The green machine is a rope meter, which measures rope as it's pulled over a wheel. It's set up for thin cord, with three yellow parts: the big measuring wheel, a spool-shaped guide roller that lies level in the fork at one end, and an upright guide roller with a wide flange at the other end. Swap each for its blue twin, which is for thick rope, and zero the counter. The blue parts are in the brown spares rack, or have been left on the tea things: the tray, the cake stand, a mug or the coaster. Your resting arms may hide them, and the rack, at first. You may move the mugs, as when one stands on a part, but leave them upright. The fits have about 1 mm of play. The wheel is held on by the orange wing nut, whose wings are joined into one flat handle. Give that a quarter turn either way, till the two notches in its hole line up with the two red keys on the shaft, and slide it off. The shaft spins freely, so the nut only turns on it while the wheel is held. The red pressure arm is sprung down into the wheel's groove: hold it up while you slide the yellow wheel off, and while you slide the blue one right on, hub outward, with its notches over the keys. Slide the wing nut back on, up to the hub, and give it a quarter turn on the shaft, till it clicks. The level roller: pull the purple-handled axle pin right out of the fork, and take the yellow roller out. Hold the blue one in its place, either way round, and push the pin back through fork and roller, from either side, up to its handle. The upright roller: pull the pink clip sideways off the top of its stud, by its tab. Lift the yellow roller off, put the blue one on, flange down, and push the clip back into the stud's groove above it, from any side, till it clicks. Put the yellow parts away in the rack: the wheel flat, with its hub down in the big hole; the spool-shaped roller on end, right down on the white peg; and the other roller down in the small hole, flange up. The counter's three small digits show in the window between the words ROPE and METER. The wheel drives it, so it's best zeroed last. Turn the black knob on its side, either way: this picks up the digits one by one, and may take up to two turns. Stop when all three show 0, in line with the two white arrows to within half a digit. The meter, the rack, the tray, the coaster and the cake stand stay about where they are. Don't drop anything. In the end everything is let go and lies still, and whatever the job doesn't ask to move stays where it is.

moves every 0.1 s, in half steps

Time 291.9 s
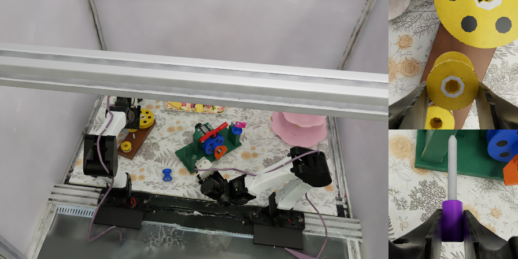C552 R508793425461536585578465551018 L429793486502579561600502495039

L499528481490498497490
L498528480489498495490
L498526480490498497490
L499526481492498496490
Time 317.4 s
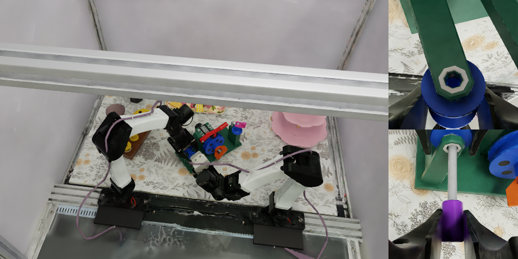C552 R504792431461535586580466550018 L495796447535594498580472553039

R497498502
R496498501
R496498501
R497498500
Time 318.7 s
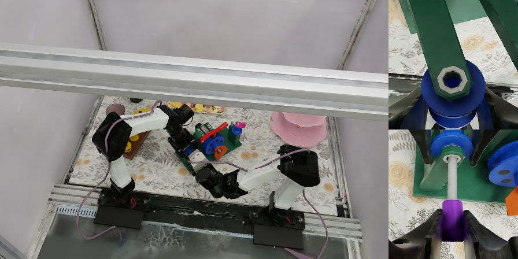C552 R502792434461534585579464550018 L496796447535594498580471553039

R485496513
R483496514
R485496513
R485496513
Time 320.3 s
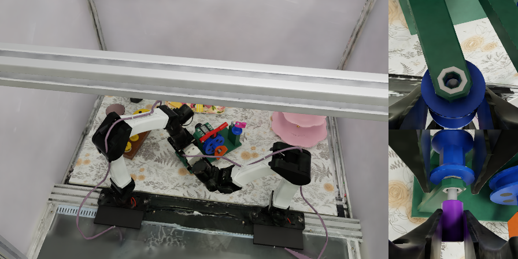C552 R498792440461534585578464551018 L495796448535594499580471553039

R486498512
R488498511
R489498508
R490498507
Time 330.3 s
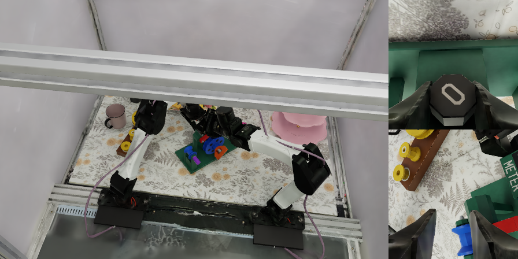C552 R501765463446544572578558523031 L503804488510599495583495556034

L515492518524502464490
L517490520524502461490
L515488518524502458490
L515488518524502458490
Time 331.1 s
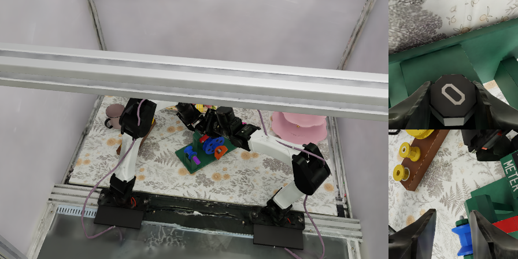C552 R501765462446544572578558523031 L504804489538592512577462552034

L515484511523506457490
L512482511523506457490
L511482509523506457490
L511480509523506457490
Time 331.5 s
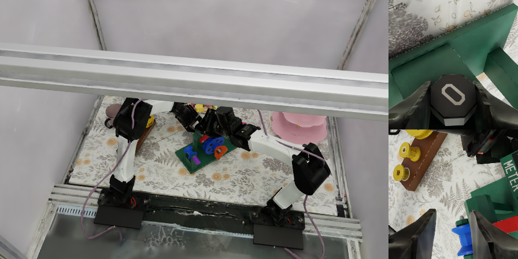C552 R501765462446544572578558523031 L504803489552583519570446547034

L510480508524506458490
L510480508524506458490
L509478506524506458490
L507478507524506458490
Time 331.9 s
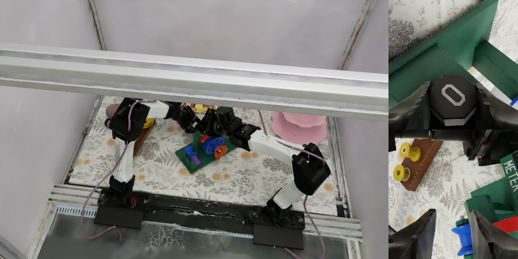C552 R501765462446544572578558523031 L505803490565572524561432540034

L506476505527506459490
L506476505527506459490
L505476504527506459490
L502474503527506459490
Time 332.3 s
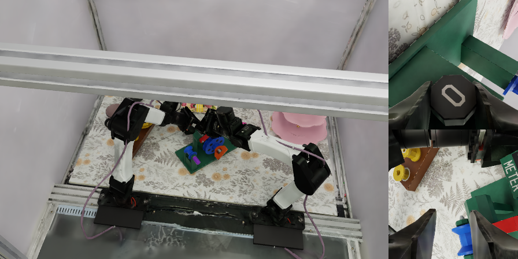C552 R501765462446544572578558523031 L505802490576559529549420533034

L501474502527506459490
L503474500527508459490
L502474499527510459490
L500474497529512458490
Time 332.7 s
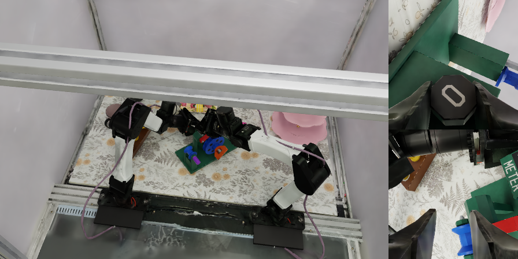C552 R501765462446544572578558523031 L506802490584544533537411525034

L498474497529512458490
L497474495530510459490
L495480493527508462490
L493486493525506466490
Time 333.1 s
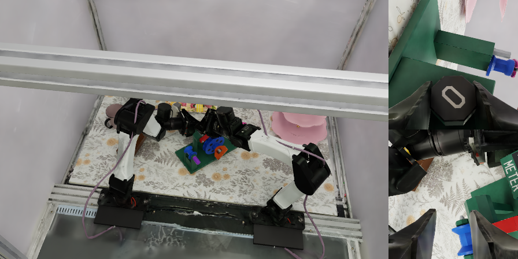C552 R501765462446544572578558523031 L506801490591526532522404515034

L491490494523504469490
L488492494520504473490
L488496494515500480490
L487502495511500485490
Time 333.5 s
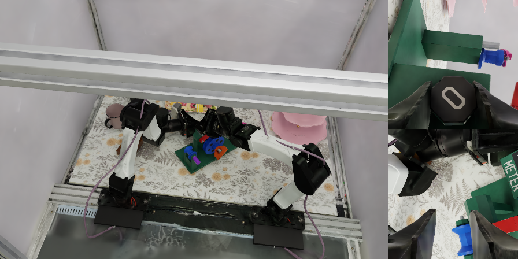C552 R501765462446544572578558523031 L506800490594512531510401507034

L487502492508498490490
L487504495505498494490
L487504495
L487504495
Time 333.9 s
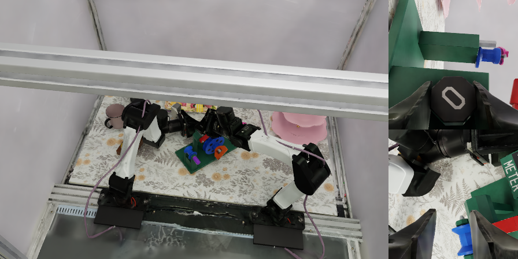C552 R501765462446544572578558523031 L506800490595509531507400505034

L487504495
L487506495
L488504494
L491506491
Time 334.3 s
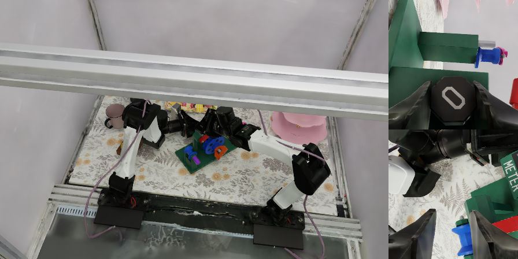C552 R501765462446544572578558523031 L506800490594508532506400505034

L491506491
L493506493
L495506493
L495504493
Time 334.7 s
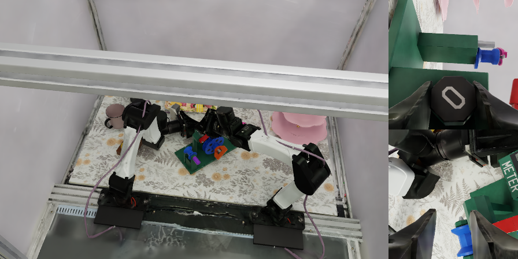C552 R501765462446544572578558523031 L505800490594507534506400505034

L495506493
L495506493
L497506495
L498506494
L498506494
L498506494
L498506494
L497506495
L497506495500504503533
L497506495500504503533
L499504496500504503527
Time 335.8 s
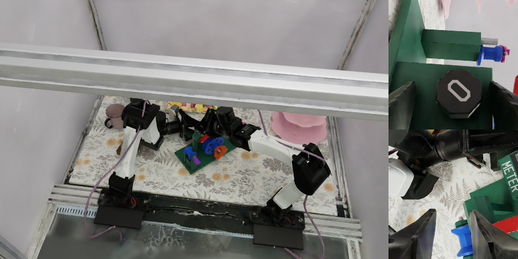C552 R501765462446544572578558523031 L504801489594508533507400505065

L507498500
L507496503
L507494503
L505494507
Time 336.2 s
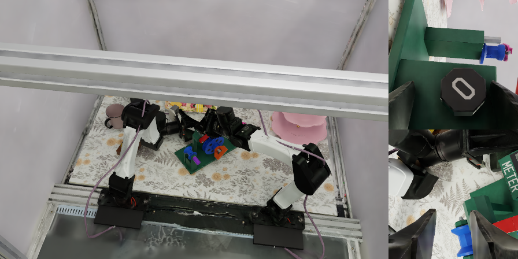C552 R501765462446544572578558523031 L504802489594509532508400506066

L506500505495498506500
L507508503488498514500
L506512501480496524500
L503506498479494529500
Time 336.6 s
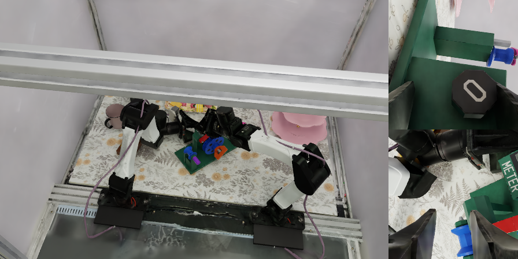C552 R501765462446544572578558523031 L504804489593517532514402512066

L502510496475492537500
L500512493474492543500
L498512494472492544500
L496510491473492546500
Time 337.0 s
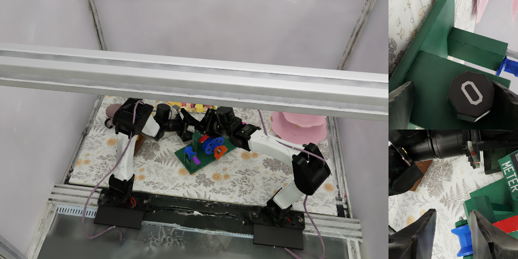C552 R501765462446544572578558523031 L504804489588537531531408523066

L495512489473492546500
L492512489472492547500
L491510487472492547500
L490508485473494548500
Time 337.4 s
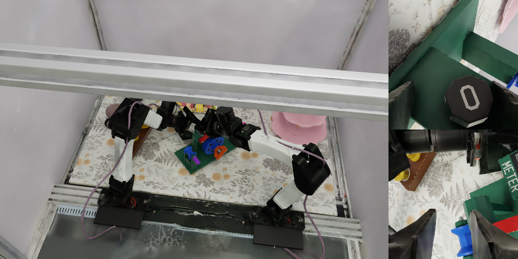C552 R501765462446544572578558523031 L503805489578557527547419534066

L487506485475494547500
L486502483475494547500
L483500483475494547500
L483500483475494547500
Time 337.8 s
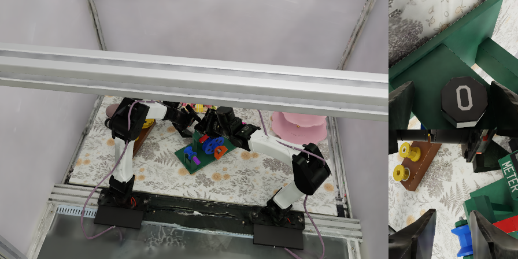C552 R501765462446544572578558523031 L503804489564573521561434543066

L482504481476494549500
L479514481472494551500
L477524477469494553500
L473528475468496555500
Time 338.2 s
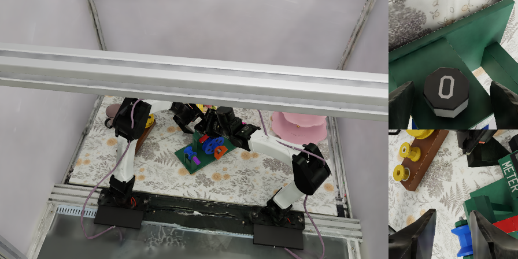C552 R501765462446544572578558523031 L504802489549586514572450549066

L472524474469496553500
L470518472470496555500
L473514475472496554500
L477512477474496553500
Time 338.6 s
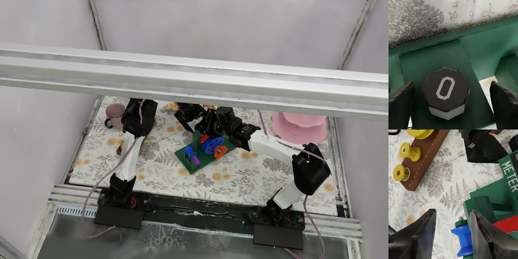C552 R501765462446544572578558523031 L504802489532595504580471553066

L475512478476496549500
L475512478475496547500
L479510481480496538500
L484508487486496532500
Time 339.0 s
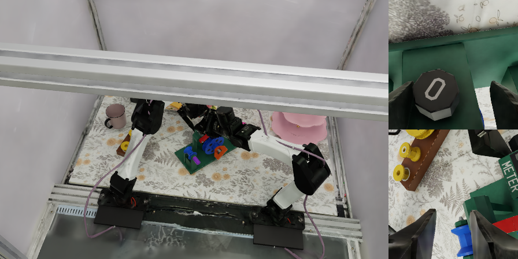C552 R501765462446544572578558523031 L505802491518598497583486554066

L482510481490494524500
L482506481492494520500
L483506483494494516500
L486506488495494513500
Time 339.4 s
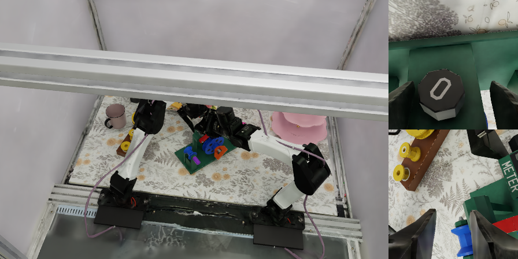C552 R501765462446544572578558523031 L503803489513599494584492554066

L491506491498494511492
L493506493498494511492
L493506493499496508484
L495506493497498507484
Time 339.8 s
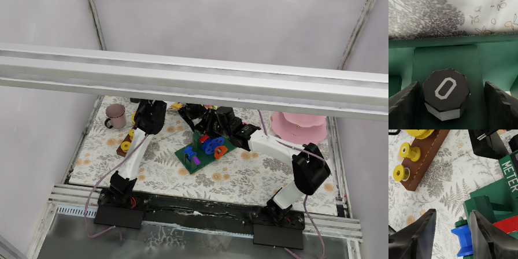C552 R501765462446544572578558523031 L503803489510599494583495555052

L496504498498498504484
L497502500500498503484
L500500500500500500484
L501498502502500499484
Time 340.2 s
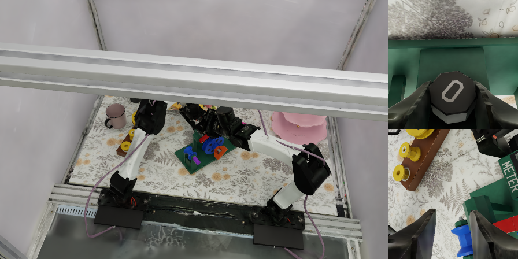C552 R501765462446544572578558523031 L502804488507599493583498556035

L505498504502500496484
L505498504503500498492
L504498502503500498492
L507498507506500491492
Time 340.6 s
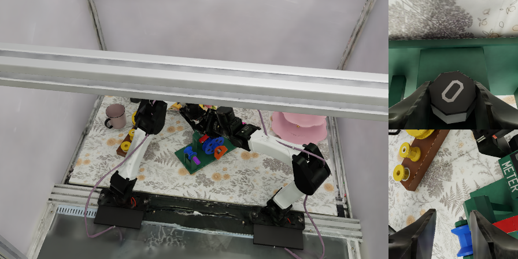C552 R501765462446544572578558523031 L502804488508599493583498556035

L510498515510500486490
L513496515514500478490
L514496520519502472490
L517494520522502465490
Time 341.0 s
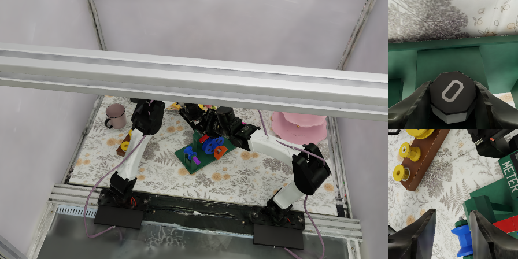C552 R501765462446544572578558523031 L502804488514599497582490556035

L517494520522502462490
L517492520521504461490
L515492518523504459490
L517490517522504458490
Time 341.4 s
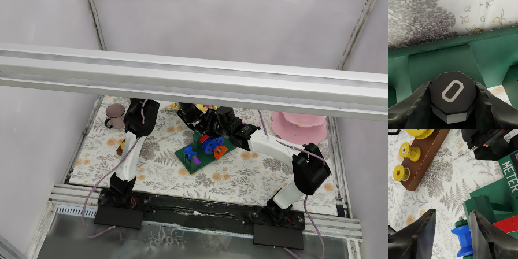C552 R501765462446544572578558523031 L503803488527596506580474554035

L518488515522506458490
L518488515522506458490
L519486513522508458490
L516486513522508458490
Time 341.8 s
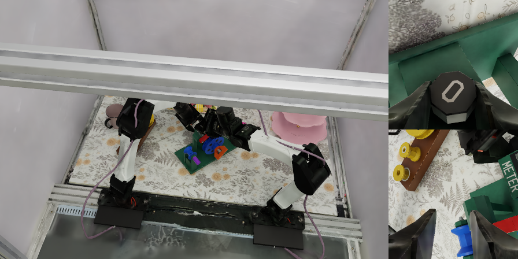C552 R501765462446544572578558523031 L503803489542590514575457551035

L516486513522508458490
L516484513523508457490
L515484511523508457490
L514482512524508458490
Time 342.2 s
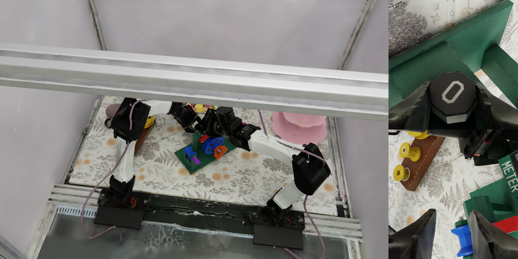C552 R501765462446544572578558523031 L504803489556580520567442546035

L514482512524508458490
L512480511526508460490
L511480512527506459490
L510478510528506460490
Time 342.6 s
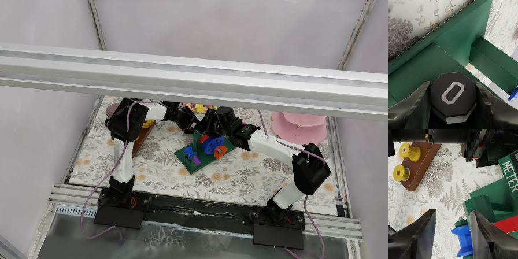C552 R501765462446544572578558523031 L504802489568568526557428539035

L508478511528506460490
L507476510527506462490
L507476510528506460490
L506474508528506460490
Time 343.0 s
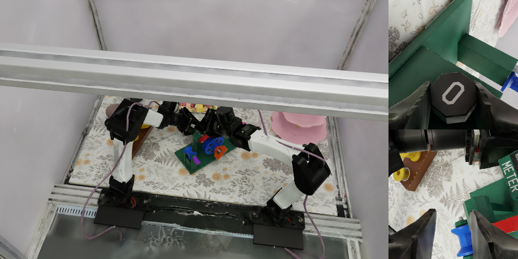C552 R501765462446544572578558523031 L504802490577557531547418533035

L507474507528510460490
L506474505528512460490
L507472503528512460490
L505472504530510459490
